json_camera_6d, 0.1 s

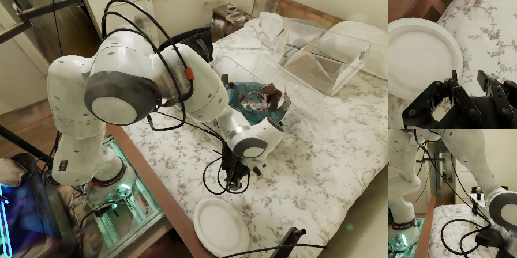R 145 238 767, -33 74 58, 11 -59 80, 42. Camera 901, 0 -56 -83
{"arm": {"position": [0.145, 0.238, 0.767], "rotation": [-0.937, -0.330, -0.117, 0.106, -0.586, 0.804], "gripper": 0.042}}

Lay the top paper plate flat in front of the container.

{"arm": {"position": [0.154, 0.254, 0.783], "rotation": [-0.931, -0.325, -0.163, 0.067, -0.593, 0.802], "gripper": 0.042}}
